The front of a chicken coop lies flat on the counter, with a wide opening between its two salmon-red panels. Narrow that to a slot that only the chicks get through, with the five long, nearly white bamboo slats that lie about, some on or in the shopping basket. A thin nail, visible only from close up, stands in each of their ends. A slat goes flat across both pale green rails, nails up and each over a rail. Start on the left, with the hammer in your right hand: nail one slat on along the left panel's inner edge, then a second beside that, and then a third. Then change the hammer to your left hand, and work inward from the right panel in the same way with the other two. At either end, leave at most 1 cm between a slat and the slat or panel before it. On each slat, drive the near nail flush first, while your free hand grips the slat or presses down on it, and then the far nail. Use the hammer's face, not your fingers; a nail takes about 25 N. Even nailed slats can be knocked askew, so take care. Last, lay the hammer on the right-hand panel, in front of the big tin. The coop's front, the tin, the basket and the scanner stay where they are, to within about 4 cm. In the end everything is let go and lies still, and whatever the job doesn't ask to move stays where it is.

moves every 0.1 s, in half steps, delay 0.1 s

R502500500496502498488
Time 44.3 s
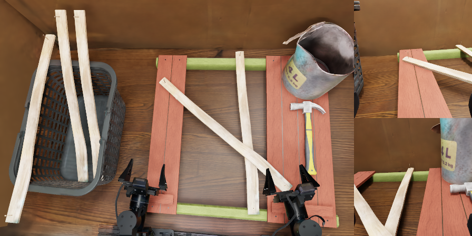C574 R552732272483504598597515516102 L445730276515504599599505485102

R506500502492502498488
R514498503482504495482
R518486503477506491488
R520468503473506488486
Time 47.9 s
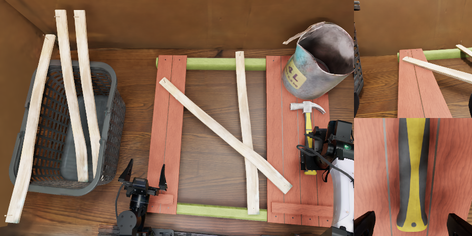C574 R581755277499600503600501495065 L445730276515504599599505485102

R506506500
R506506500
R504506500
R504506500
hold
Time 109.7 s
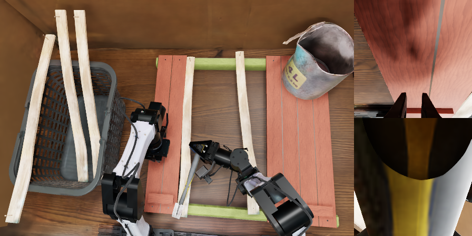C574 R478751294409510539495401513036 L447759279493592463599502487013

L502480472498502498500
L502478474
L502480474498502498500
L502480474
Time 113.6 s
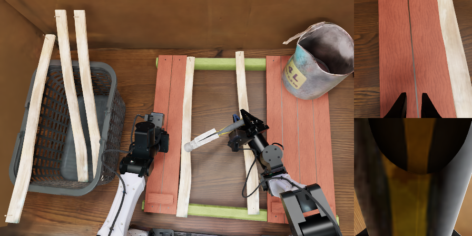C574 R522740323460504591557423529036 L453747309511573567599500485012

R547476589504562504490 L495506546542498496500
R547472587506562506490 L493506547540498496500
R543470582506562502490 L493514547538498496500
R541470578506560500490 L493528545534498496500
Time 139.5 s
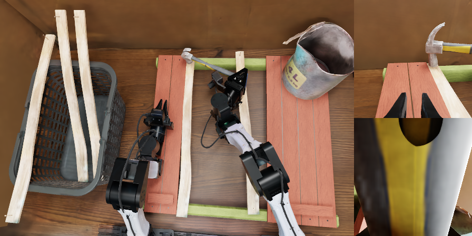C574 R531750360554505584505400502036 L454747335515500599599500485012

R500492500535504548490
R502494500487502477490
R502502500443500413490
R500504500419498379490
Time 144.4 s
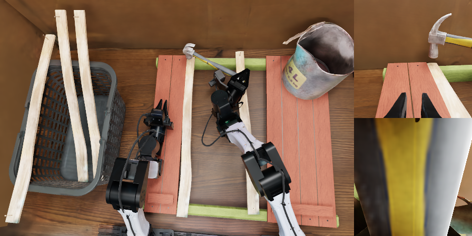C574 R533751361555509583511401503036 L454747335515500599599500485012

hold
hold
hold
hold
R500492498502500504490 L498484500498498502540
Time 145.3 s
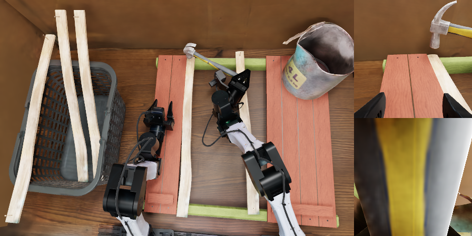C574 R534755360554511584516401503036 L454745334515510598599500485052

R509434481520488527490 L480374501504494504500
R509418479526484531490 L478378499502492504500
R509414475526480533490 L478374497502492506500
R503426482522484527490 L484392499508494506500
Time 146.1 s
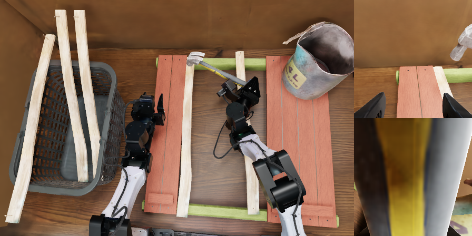C574 R538750351538512592537407497036 L448721332509524597600502490052

R501450480515480521490 L465398490508498504500
R500448474517478523490 L451420485498498504500
R504450468516474525490 L439416484496498504500
R504452468516472525490 L437410484502502502500
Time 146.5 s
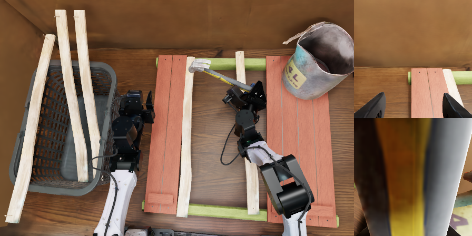C574 R540747347529510595547412495036 L439712331504529596600502495052

R504454468516472525490 L433422482504504502500
R500460468513470523490 L431440482500506502500
R495468476509476517490 L459454486502508502500
R493472476509474512490 L461456486504510502500
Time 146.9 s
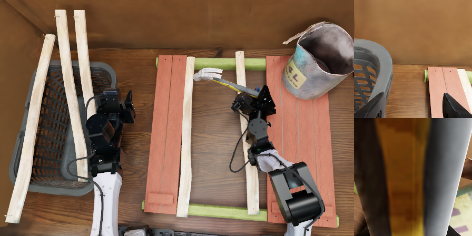C574 R543744342517507598559419495036 L425705329501532595600501498052

R492474472509472510490 L451468485500510502500
R496476466508470508490 L431472484498508502500
R492478474506476506490 L453474491502510502500
R488480473504472502490 L459492492498510502500
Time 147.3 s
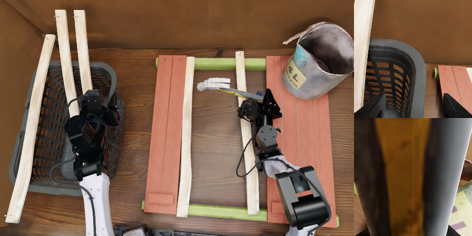C574 R544742338506503600564424498036 L413703326501534594600500499052

R488484469504468496490 L453508491494512500500
R490486463504464494490 L435510488492508500500
R488488473502472494490 L457500492496510502500
R484492469501466490490 L466508494498512502500
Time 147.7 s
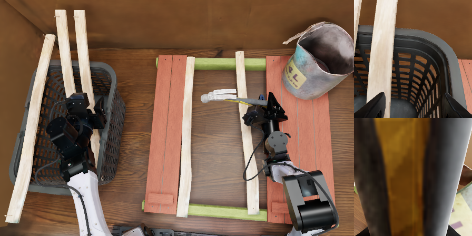C574 R545740334493501600566425505036 L402707324501540592600498499052

R484494461503460488490 L463518492496512502500
R486496461503462486490 L461524490494508502500
R483498455503456486490 L469534490494508502500
R479500447503450484490 L477540489494510504500
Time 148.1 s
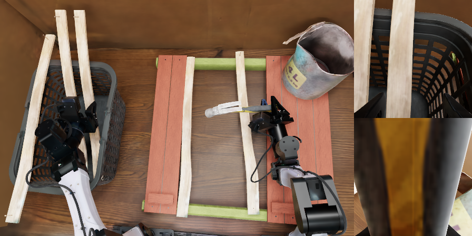C574 R546739330478499597563423513036 L395712322503544590600497498052

R480504437503444482490 L485554487492510504500
R478506433503440482490 L495572484490508503500
R474510431503438482490 L505566486490508503500
R474514427503436482490 L507552490492506500500
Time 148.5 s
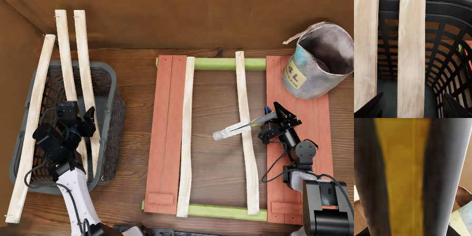C574 R547737323455496589554420524036 L393721320503548588600499497052

R474518427501438484490 L506530494496506502500
R474522429499442486490 L504518496
R474522439497452488490 L504514498
R479522447497460490490 L504512498
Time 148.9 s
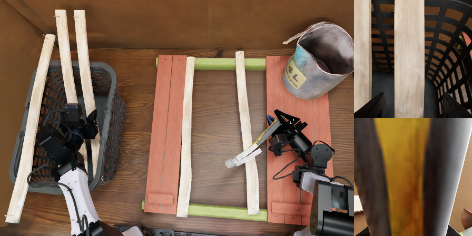C574 R546736315433496574542416533036 L393723319504549587600500496052

R483520457495466490490 L504512498
R490522465496472492490 L504512498
R492518470496476494490 L504512498
R493518476496480494490 L504506500
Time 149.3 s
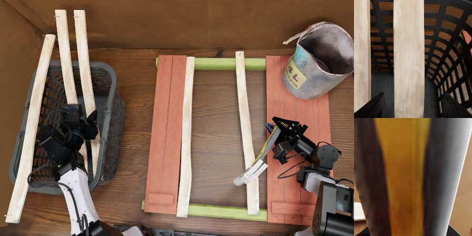C574 R545736309423498564534414537036 L393724319505549587600500495052

R495516480494480496490 L504502500
R497516482496480496490
R497516486494486496490
R495518490492490498490
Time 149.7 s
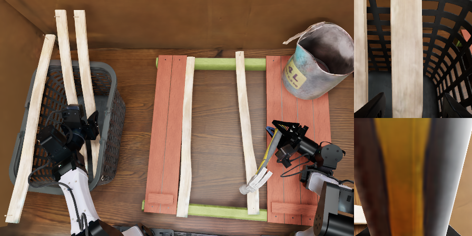C574 R545736306418499557528412538036 L393725319505549587600499494052

R496518496492494500490
R498516498492498500490
R500518500492498500490
R500518502490500501490
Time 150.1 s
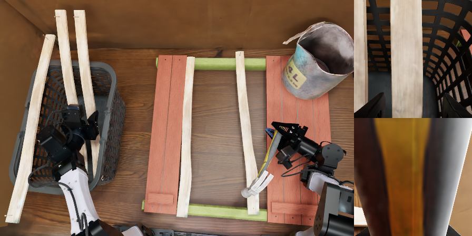C574 R544736306417499555527412539036 L393725319505549587600499494052

R500516502492500500490
R500510502
R500506502
R500506500
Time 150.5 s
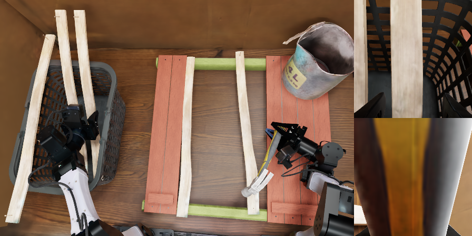C574 R544738306417500555527413541036 L393725319505549587600499494052

R500504500
R500504500
hold
hold
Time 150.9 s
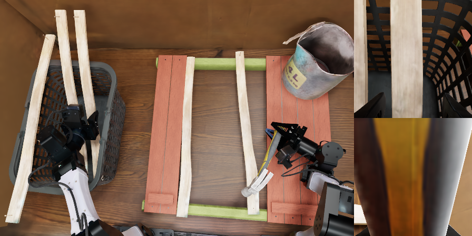C574 R544738306417501555527413542036 L393725319505549587600499494052

hold
L496502506
L495506510
L491516523
L490522531498498498500
L489518525
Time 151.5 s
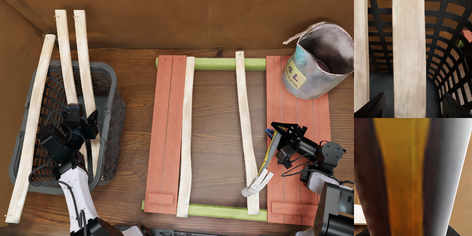C574 R544738306417501555527413542036 L392727321505550587600499494052

L492506527
L494496528
L494496530
L494494528
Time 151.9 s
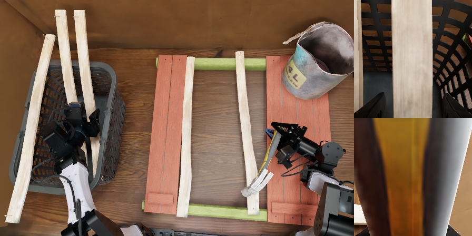C574 R544738306417501555527413542036 L392731323506551586600498494052

L492488527
L492488527
L492490527
L494490526
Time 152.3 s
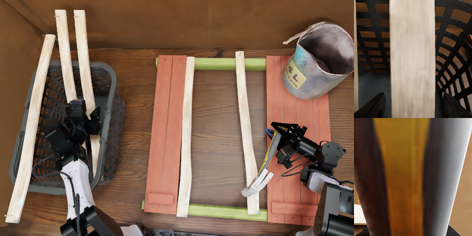C574 R544738306417501555527413542036 L392732325506550586600499494052

L493488520
L491484519
L491484517504496502487
L491484515504496502487
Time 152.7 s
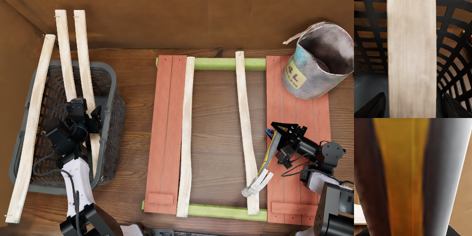C574 R544738306417501555527413542036 L392732326506550586600499494045

L493486514502496502494
L493488512
L495490510
L496494506
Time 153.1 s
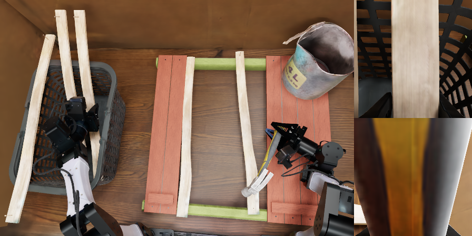C574 R544738306417501555527413542036 L392731327505549587600499495039

L498498502500500500461
L498498502500500500461
L498498500500500500467
L500498500500500500467
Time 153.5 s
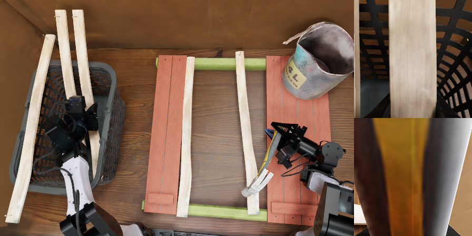C574 R544738306417501555527413542036 L392730328504549587600499495034

L500498498500500500467
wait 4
L500492502
L500484502500502498490
L502464508502504496490
L503448512502506496490
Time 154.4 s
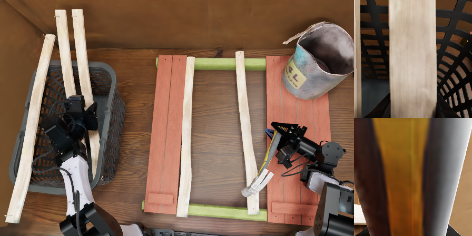C574 R544738306417501555527413542036 L391729328505551586600498495034

L509430514504508496490
L515414517506508498490
L525398521506510502490
L535386522504510504490
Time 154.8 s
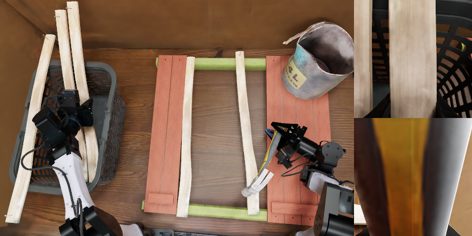C574 R544738306417501555527413542036 L392718329507553585600496494034

L543380519505508512490
L543380517503506520490
L547386509502502528490
L548388505502502536490
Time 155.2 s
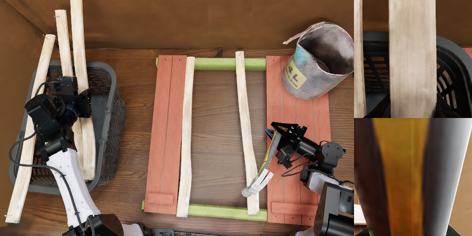C574 R544738306417501555527413542036 L400699332507555583600501491034

L552396501503502544490
L554402499501502548490
L556422497499504548490
L556440499499506546490
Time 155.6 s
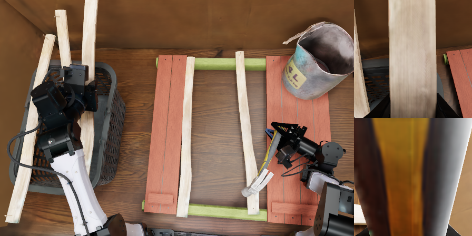C574 R544738306417501555527413542036 L413682331500556583597520486034

L542460500498504540490
L546476495494502532490
L555484489490502527490
L556486491491500523490
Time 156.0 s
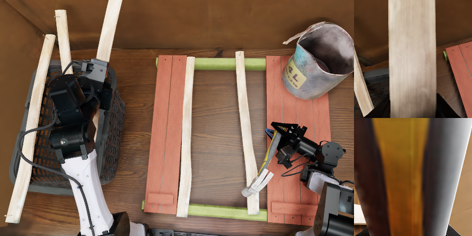C574 R544738306417501555527413542036 L424678329495561579592534480034

L555496489491498517490
L555510483489494511490
L553518481488492505490
L551530483490490499490
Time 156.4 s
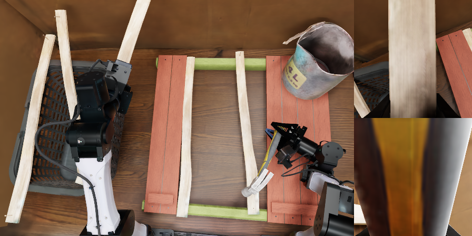C574 R544738306417501555527413542036 L437680326493567574589538474034

L547540481492488494490
L547558477487486491490
L529532478494488492490
L525522477500488492490
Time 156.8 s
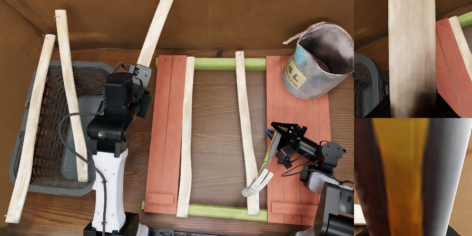C574 R544738306417501555527413542036 L446691324493574566591532473034

L527528474501486490490
L536548472497486488490
L527536476497490490490
L525536481497488490490
